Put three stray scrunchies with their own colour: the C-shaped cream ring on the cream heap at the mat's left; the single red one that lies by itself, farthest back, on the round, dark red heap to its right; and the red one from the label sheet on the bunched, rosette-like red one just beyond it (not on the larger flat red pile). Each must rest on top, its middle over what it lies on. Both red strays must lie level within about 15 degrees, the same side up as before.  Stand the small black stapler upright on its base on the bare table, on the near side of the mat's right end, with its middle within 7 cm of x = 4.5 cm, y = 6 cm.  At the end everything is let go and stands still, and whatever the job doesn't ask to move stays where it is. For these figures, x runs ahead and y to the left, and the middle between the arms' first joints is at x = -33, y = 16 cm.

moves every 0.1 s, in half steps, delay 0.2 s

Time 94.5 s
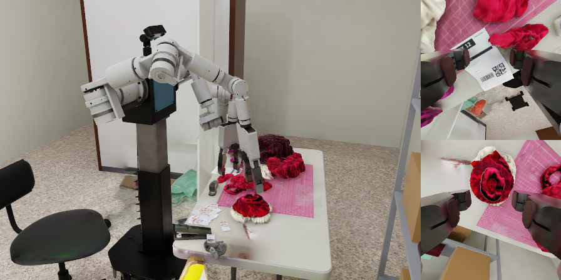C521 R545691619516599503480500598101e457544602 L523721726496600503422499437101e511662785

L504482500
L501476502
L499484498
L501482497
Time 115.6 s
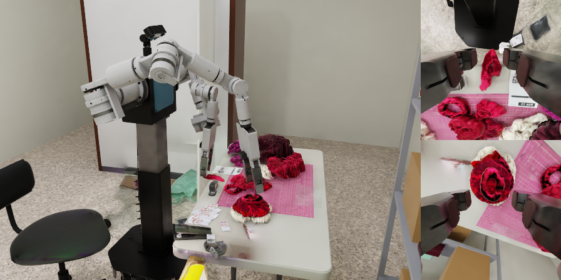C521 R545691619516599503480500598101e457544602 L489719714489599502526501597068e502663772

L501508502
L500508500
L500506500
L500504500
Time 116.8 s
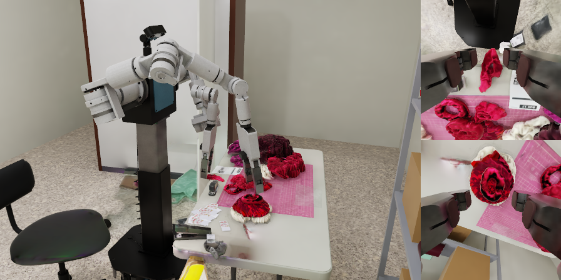C521 R545691619516599503480500598101e457544602 L490722714490599502525501597068e502664774

L500504500
L500504500
L502504499
L502502499
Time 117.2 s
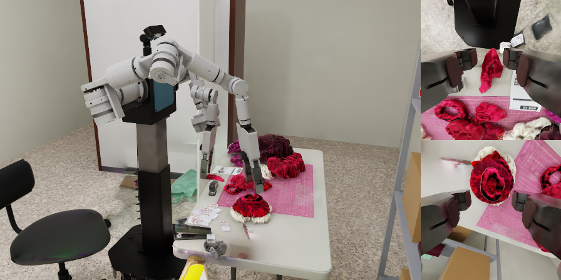C521 R545691619516599503480500598101e457544602 L490723714489599502525501597068e502664775

hold
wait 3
L501506504
L501510508
L501514508500500500495
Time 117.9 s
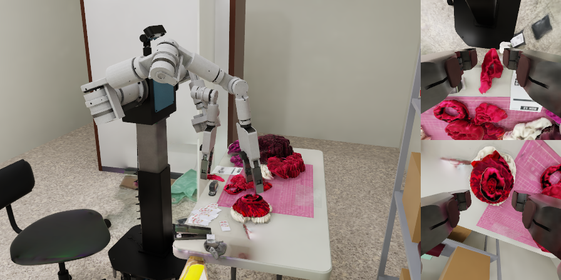C521 R545691619516599503480500598101e457544602 L490724714490599502525501597068e502665775

L502516506500500500495
L501512504
L501508502
L500504500502500499492e485506495
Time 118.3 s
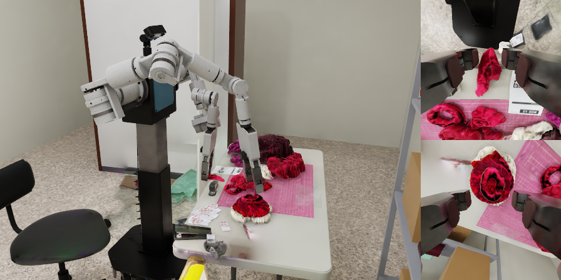C521 R545691619516599503480500598101e457544602 L491727716490599502525500597062e502666777

L500502500502500499492e482506492
hold
hold
L500500500500500500494
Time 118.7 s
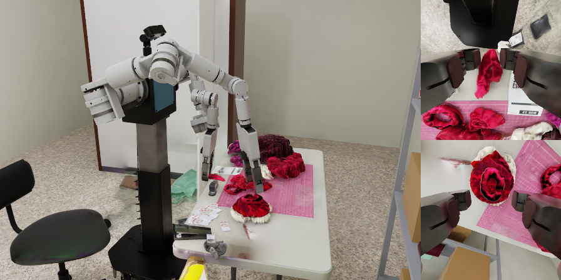C521 R545691619516599503480500598101e457544602 L491728716490599503525499597054e501667777

L500500500500500500494
hold
hold
hold
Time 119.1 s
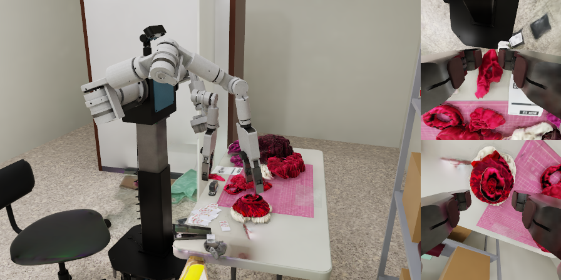C521 R545691619516599503480500598101e457544602 L491728716490599503525499597047e500667777

L500498500e488506496
L499494498e487504494
L497492497
L499488498
L499486498
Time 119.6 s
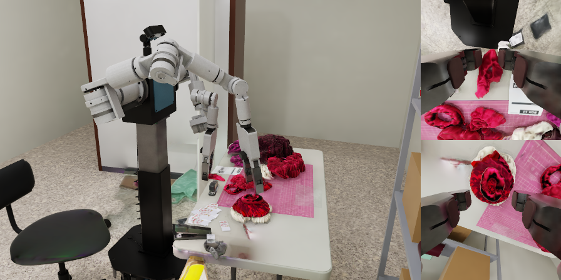C521 R545691619516599503480500598101e457544602 L491727716490599503526500597047e499667776

L503484497
L506482498
L508480497
L509478497
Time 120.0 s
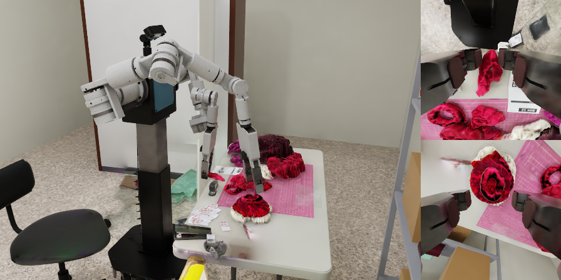C521 R545691619516599503480500598101e457544602 L491724716490599504526499597047e499666774

L506486498
L502496499
hold
hold
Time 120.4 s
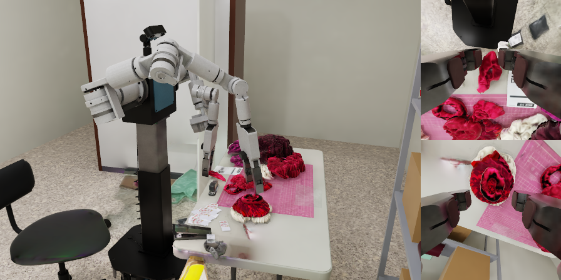C521 R545691619516599503480500598101e457544602 L492721716490599504526499597047e499665773

hold
hold
hold
hold
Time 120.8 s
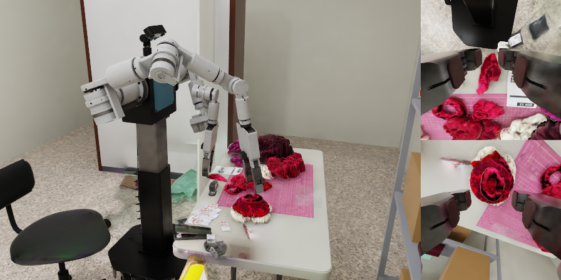C521 R545691619516599503480500598101e457544602 L492721716490599504525499597047e499665772

hold
Le501500502
L502500499500496500500e501500502
L504498499500492500500e501500502
L504498499500488500500e502498499
L503498497502482499500e502498499
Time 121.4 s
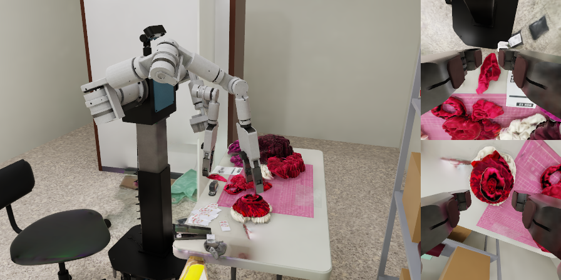C521 R545691619516599503480500598101e457544602 L492721716490599503523499597047e499665772

L503498497501480497500e503496497
L506496498501476497500e504498499
L508496497502472499500e504496499
L507496495502470499500e505494496
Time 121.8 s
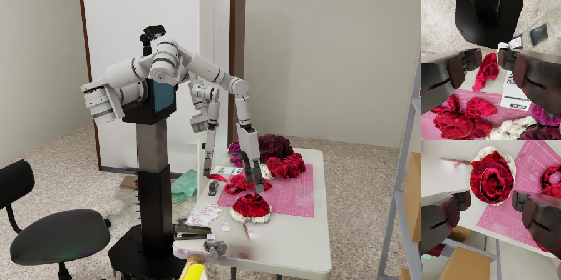C521 R545691619516599503480500598101e457544602 L493720715490599503507498600047e500664772

L507496495503468497500e505494496
L509494495503466497500e505494496
L509494495504462499500e505494496
L511494494504460499500e505494496
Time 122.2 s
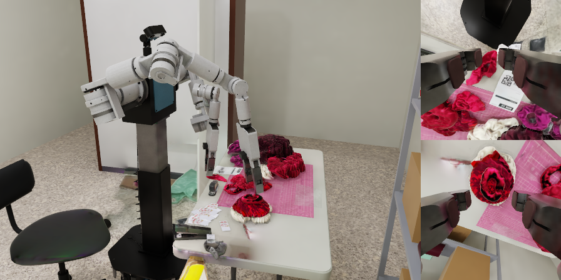C521 R545691619516599503480500598101e457544602 L494719714492600502482496598047e501663772

L511494494501458497500e504496499
L511494494501456497500e504496500
L511494496503454497500e506494498
L511492494503452497500e507492495
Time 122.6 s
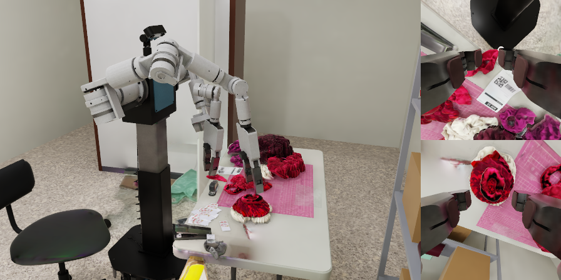C521 R545691619516599503480500598101e457544602 L496718713492600502452494587047e502662771

L511492494503450497500e507492495
L512492493503450497500e507492495
L512492493501450497500e505492496
L512492493501448497500e506494498
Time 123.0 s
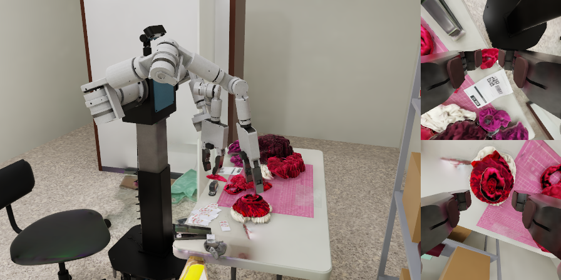C521 R545691619516599503480500598101e457544602 L499716712495600502419494559047e503660770

L511492494501448497500e507492495
L511492494501448497500e507490495
L512492493504448499500e506490493
L512492491502448499500e506490493
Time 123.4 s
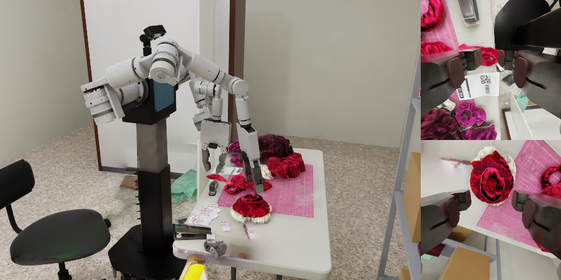C521 R545691619516599503480500598101e457544602 L501715710496600501404496526047e504659769

L512490491501448497500e505492496
L512490493501448497500e507492495
L511492494501450497500e508492497
L511492494501450497500e506492498
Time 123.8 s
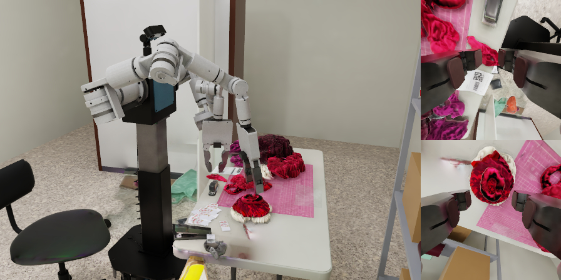C521 R545691619516599503480500598101e457544602 L504713709497600501401497486047e505657768

L511492494501450497500e505492496
L511492494499452498500e505492496
L511492494499454498500e506494498
L509492495500456500500e505492496
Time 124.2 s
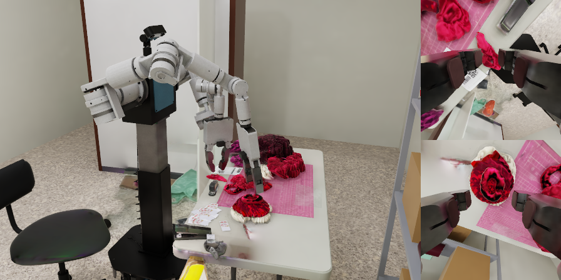C521 R545691619516599503480500598101e457544602 L506711708498600501414499450047e507655767

L509492495500458500500e505492496
L509492495501460497500e505492496
L509494495501462497500e505492496
L509494495500464500500e504494499
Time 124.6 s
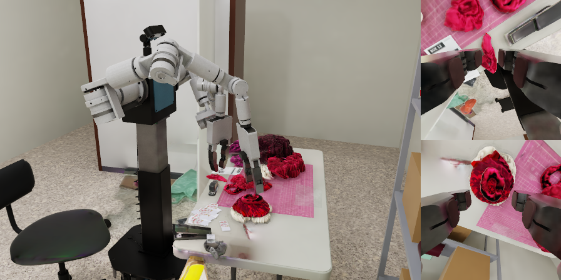C521 R545691619516599503480500598101e457544602 L508710707499600501435500424047e508654767

L507494495500466500500e504496499
L507494495499468498500e502496499
L508494497499472498500e502498499
L506496498500476500500e502496499
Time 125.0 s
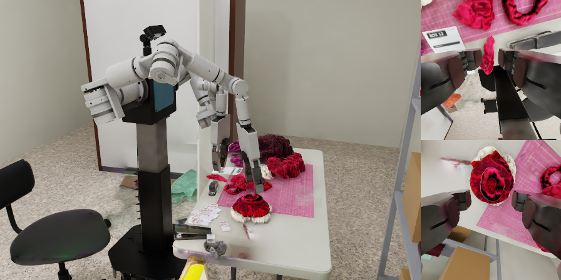C521 R545691619516599503480500598101e457544602 L510708706500600501459501409047e508652766

L503496497500480500500e502496499
L503496497500482500500e502498499
L504498499500486500500e503498501
L502498499500490500500e503500501
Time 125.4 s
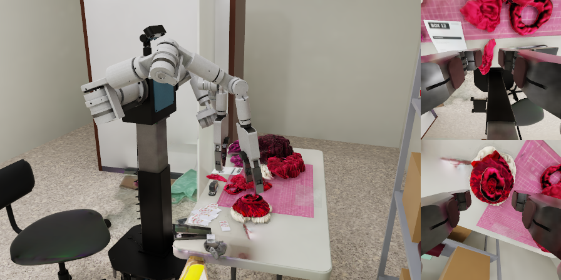C521 R545691619516599503480500598101e457544602 L511708705500600501472501404047e509652766

L502498499500494500500e501500502
Le501502502
hold
hold
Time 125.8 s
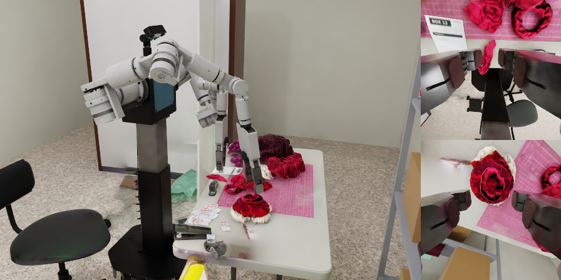C521 R545691619516599503480500598101e457544602 L511707705500600501476501403047e509652766

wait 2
L500512500
L501522502500502500500
L501526504500504500500
L503526503e517504523
L503526503500504500507e520502525
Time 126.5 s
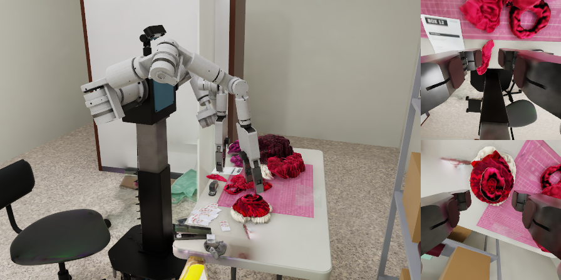C521 R545691619516599503480500598101e457544602 L511710704500600500475500403047e510652767

L504526505500504500507
L501526504500504500500
L503524503
L501522502
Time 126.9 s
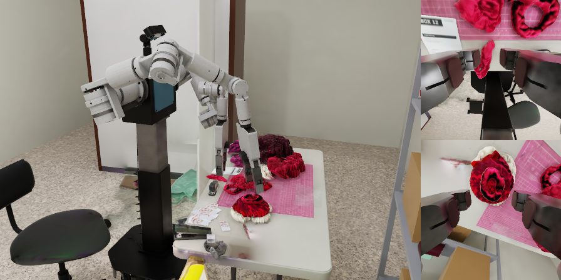C521 R545691619516599503480500598101e457544602 L511715704500600499473499404054e511654771

L500518500
L501516502
L501516502
L499510498500502500512
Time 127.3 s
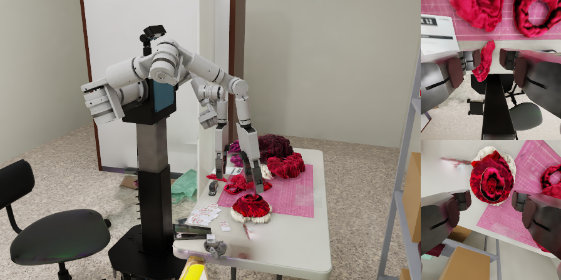C521 R545691619516599503480500598101e457544602 L511719704500600499472499404053e511655773

L498502494500502500512
L497500492500500500511
L497500492500500500507
L497500492500500500510
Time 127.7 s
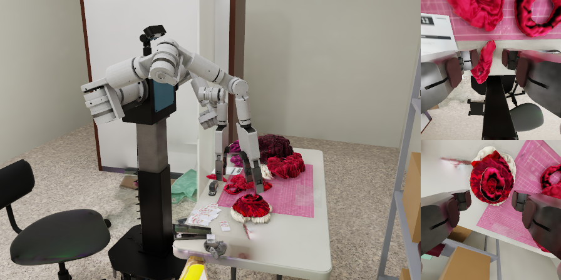C521 R545691619516599503480500598101e457544602 L511721704500600500472500404070e511656773

L498498490500500500508
L499498492500500500510
L497500492500500500508e490502491
L497500492500500500510e490502489
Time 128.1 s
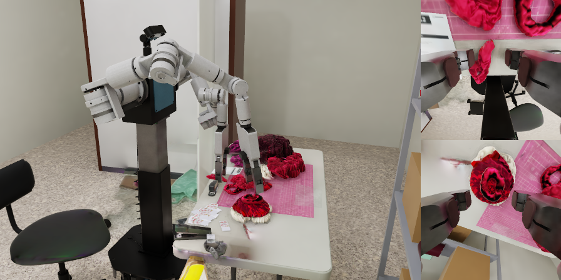C521 R545691619516599503480500598101e457544602 L511721702500600500472500404087e510655772

L497498491500500500508
L498500501500506500479
L501502508500512500476
L504502511500512500500
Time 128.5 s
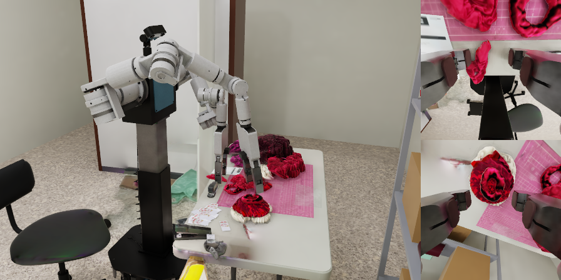C521 R545691619516599503480500598101e457544602 L510721701500600500469500405070e510655771

L503502509500510500500
L503502508500508500500
L503502508500508500477
L503502508500510500477
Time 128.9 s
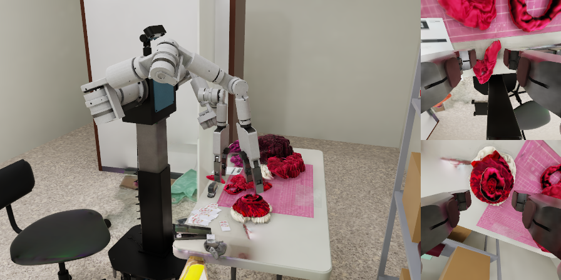C521 R545691619516599503480500598101e457544602 L510722703499600500463500407072e511655772

L502502506500508500500
L502500506500506500500e494506500
L500500506500506500500e491508499
L500502504500506500500
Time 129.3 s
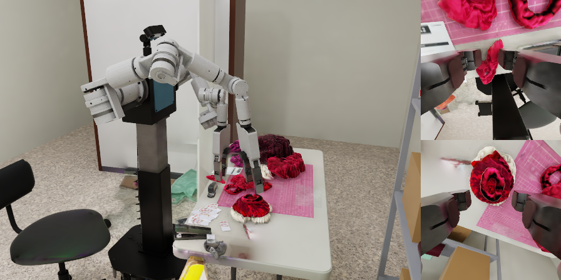C521 R545691619516599503480500598101e457544602 L512722705500600500457500410049e511656773

L501502504500506500500
L501502504500506500500
L500502504500506500500
L501500504500506500500
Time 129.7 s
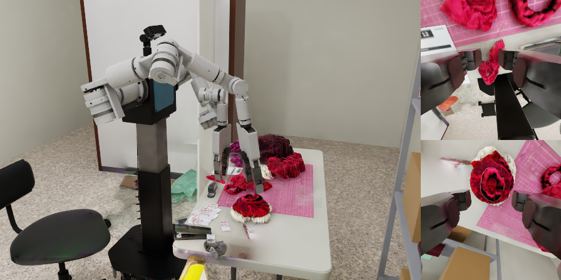C521 R545691619516599503480500598101e457544602 L511722705500600500453500412049e511656774

L501502502500502500495
L500504500500500500495e486510497
L500504500e485510495
L499508503
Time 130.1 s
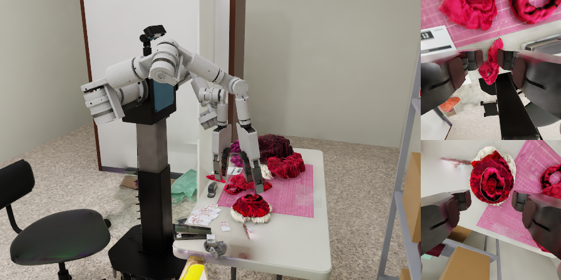C521 R545691619516599503480500598101e457544602 L512723706500600500451500413043e511657775

L498504501
hold
hold
hold
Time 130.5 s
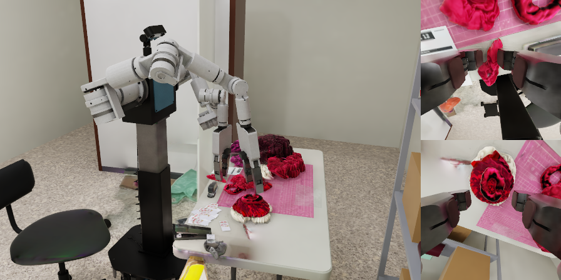C521 R545691619516599503480500598101e457544602 L512723706500600500450500413043e510658775

hold
L495504493500510500500
L493506486500520500500
L497506491500512500492
L499508498500502500492
L500508500500500500493
L500506500500500500494e486510497
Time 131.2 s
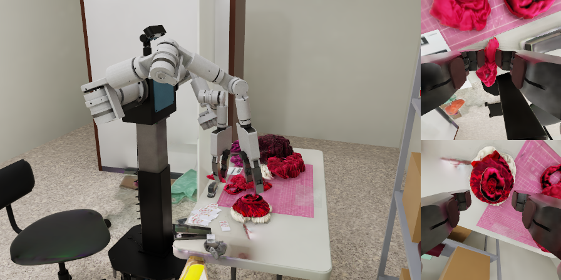C521 R545691619516599503480500598101e457544602 L510725704499600500444499417032e510658774

L495504498500516500500e489506493
L485502493500532500500
L486500490500536500500
L490500491500536500500
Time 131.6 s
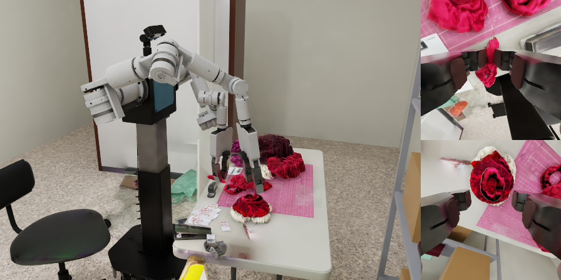C521 R545691619516599503480500598101e457544602 L509726704499600500434500425027e510658774

L490500491499536498500
L488500492499536498500e494498489
L487500494500536500500e489502487
L485500493500536500500
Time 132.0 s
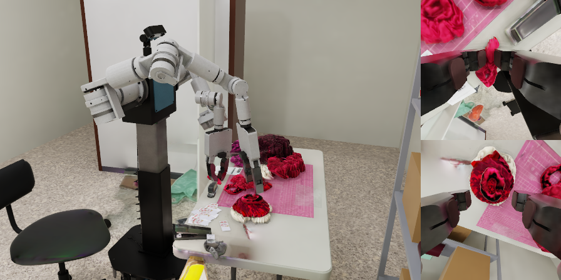C521 R545691619516599503480500598101e457544602 L507725701501600500413500450027e511656773

L487500494500536500500
L488498496500536500500
L489500498500534500500e490502491
L489500498502532499500e483508489
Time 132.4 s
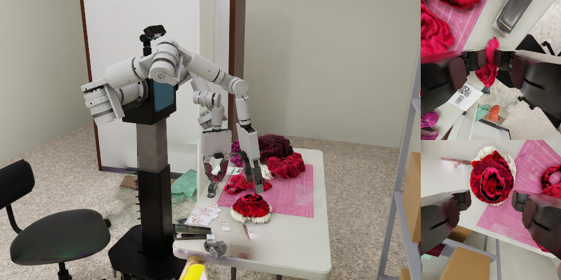C521 R545691619516599503480500598101e457544602 L503725700499600499404499473027e511655772

L489500500500520500500
L491500499500518500500
L492502501500524500500
L494500500500524500500e488508496
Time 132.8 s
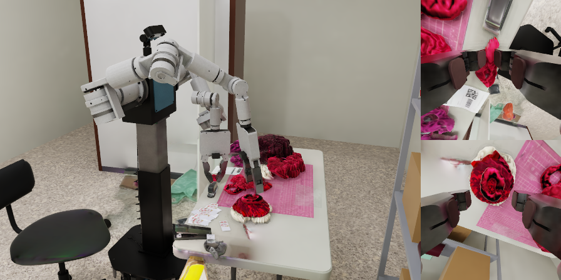C521 R545691619516599503480500598101e457544602 L501725700500600500400500492027e509655770

L492500501500522500500e483510495
L493502505500520500500
L492500501500518500500
L494500502500516500500
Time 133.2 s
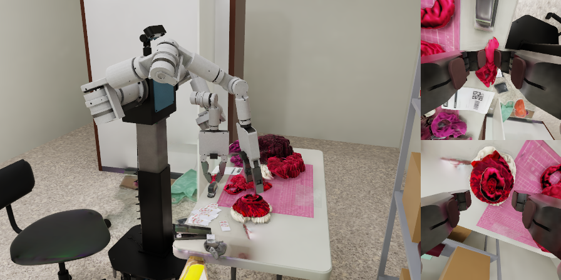C521 R545691619516599503480500598101e457544602 L500726700500600500400500510027e508656770

L494500502500514500500
L494500502500514500500
L494500502500514500500
L494500502500512500500
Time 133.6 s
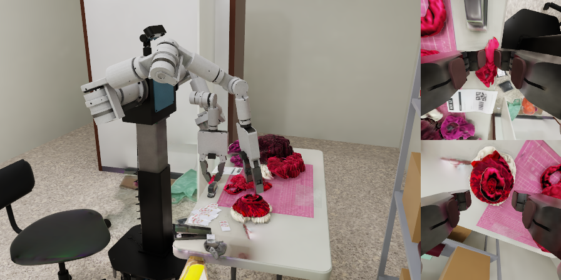C521 R545691619516599503480500598101e457544602 L499726701500600500402500521027e507657770

L494500502500512500500
L496500501500510500500
L496500501500510500500
L496500501500512500500
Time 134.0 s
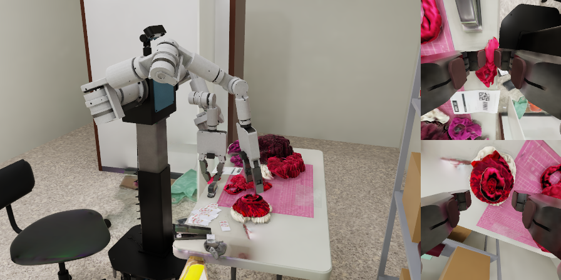C521 R545691619516599503480500598101e457544602 L499726702501600500404501530027e506658770

L494500502500514500500
L495500504500514500500
L494500502501512502500
L496500501500510500500
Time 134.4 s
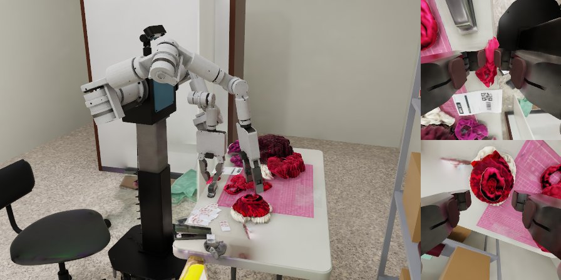C521 R545691619516599503480500598101e457544602 L497726702500600500409500541027e505659770

hold
hold
hold
hold
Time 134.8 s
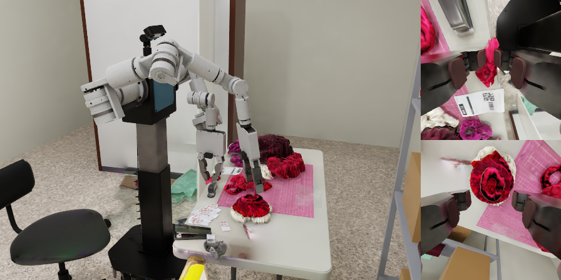C521 R545691619516599503480500598101e457544602 L497726702501600500410500544027e503660770

L497500503500516500500
L492500507500532500500
L491502510500534500500
L489502510501534502500
L491502510501534502500
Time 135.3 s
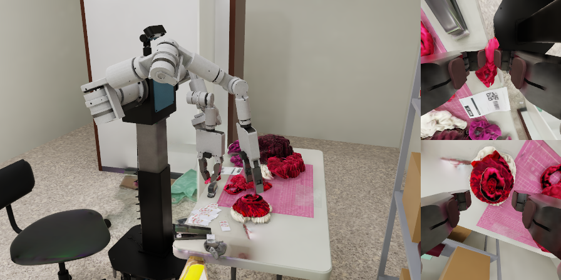C521 R545691619516599503480500598101e457544602 L496726704501600500420500560027e502661770

L500500500500500500500
L500500500500500500500
L496500501500514500500
hold
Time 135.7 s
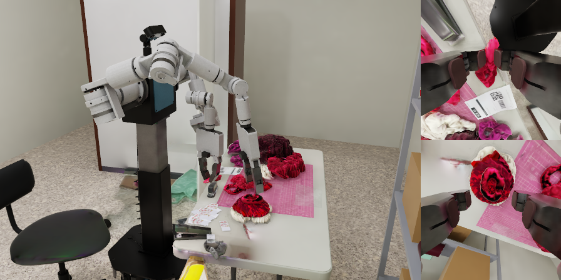C521 R545691619516599503480500598101e457544602 L494726704499600500428499569027e501662770

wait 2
L500498500
L500496500
L498496505498514501500
L495498508499530503500
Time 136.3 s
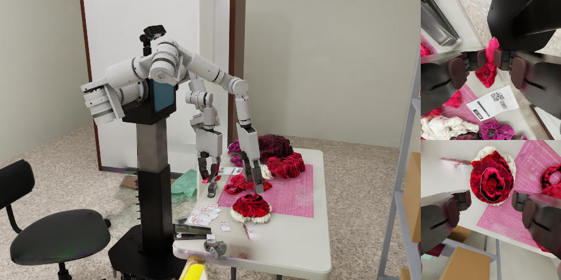C521 R545691619516599503480500598101e457544602 L494725704500600500430500572027e501662770

L495500510501534502500
L498500511498534501500e498506507
L495500510499532503500
L495500510499532503500
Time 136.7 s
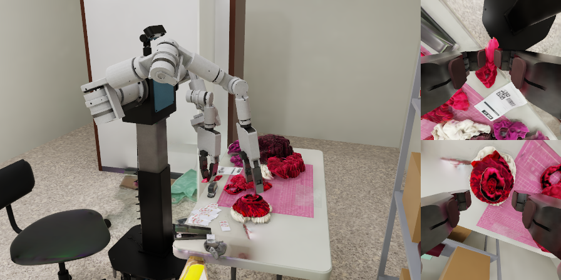C521 R545691619516599503480500598101e457544602 L494725705499600499448500585027e502662771

L498500511499532503500
L498500511499530503500
L500500506500520500500
L500500506500518500500e493504498
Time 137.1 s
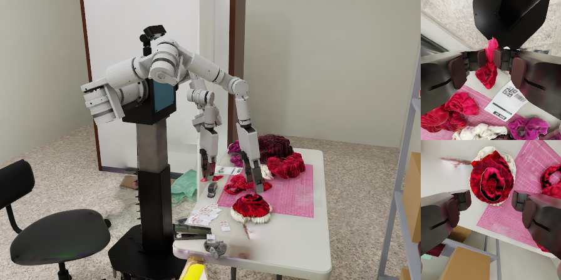C521 R545691619516599503480500598101e457544602 L493725708496600499472500596027e504663774

L498498507499522503500
L498500507501520502500
L501498504500520500500
L502500506501520502500e494504500
